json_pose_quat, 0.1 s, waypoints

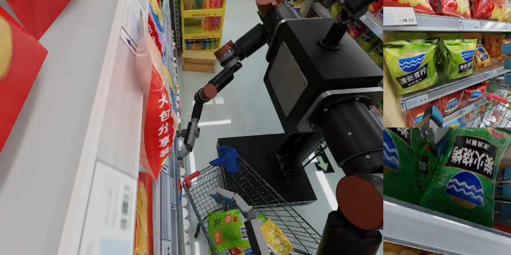R 549 -27 -370, 94 -30 -16, -32 -92 -21, 87, tips -99 -46 146, -132 -158 144, -100 -169 142, -69 -181 139. L 389 483 -137, 92 1 -38, 15 -93 33, 144, tips -105 35 147, -157 205 127, -127 222 126, -95 234 127. Camera 484 542 583, -5 -56 -83, -100 9 0
{"right": {"position": [0.549, -0.027, -0.370], "rotation": [0.030, 0.735, -0.194, 0.649], "gripper": 0.087, "thumb": [-0.099, -0.046, 0.146], "index": [-0.132, -0.158, 0.144], "middle": [-0.100, -0.169, 0.142], "ring": [-0.069, -0.181, 0.139]}, "left": {"position": [0.389, 0.483, -0.137], "rotation": [0.097, 0.817, 0.154, 0.548], "gripper": 0.144, "thumb": [-0.105, 0.035, 0.147], "index": [-0.157, 0.205, 0.127], "middle": [-0.127, 0.222, 0.126], "ring": [-0.095, 0.234, 0.127]}}

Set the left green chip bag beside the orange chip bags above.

{"right": {"position": [0.538, -0.030, -0.371], "rotation": [0.033, 0.755, -0.190, 0.626], "gripper": 0.084, "thumb": [-0.100, -0.046, 0.146], "index": [-0.132, -0.159, 0.144], "middle": [-0.100, -0.170, 0.142], "ring": [-0.069, -0.180, 0.139]}, "left": {"middle": [-0.127, 0.221, 0.126], "ring": [-0.095, 0.235, 0.127]}}
